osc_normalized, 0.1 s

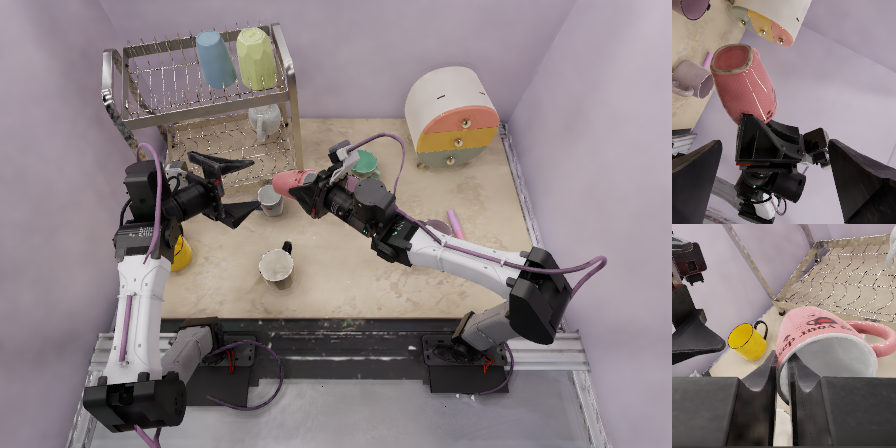R 278 93 305, 63 78 -2, 70 -57 -43, 7. L 266 185 340, 70 -64 -33, 45 3 89, 88. Camera -169 15 954, 49 -1 -87, 0 -100 1

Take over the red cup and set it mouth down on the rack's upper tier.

[0.000, 0.000, 0.000, 0.000, 0.000, 0.000, 1.00, 0.000, 0.000, 0.000, 0.000, 0.000, 0.000, -1.00]
